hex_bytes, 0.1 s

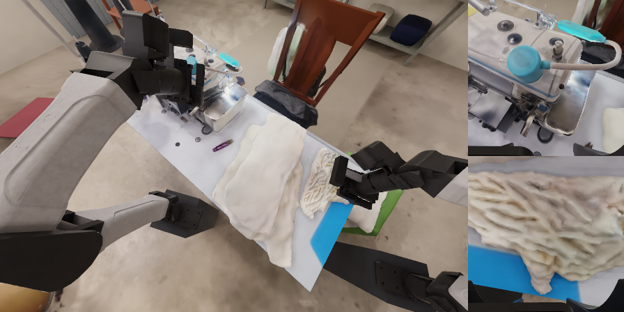R 427 531 77, -2 100 1, 45 0 89, 53. L -137 355 353, 18 66 73, 97 0 -24, 74. Camera 586, 0 92 40, 100 0 0

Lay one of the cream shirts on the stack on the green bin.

7FC7FC8048047F77FE492800800800800800800002
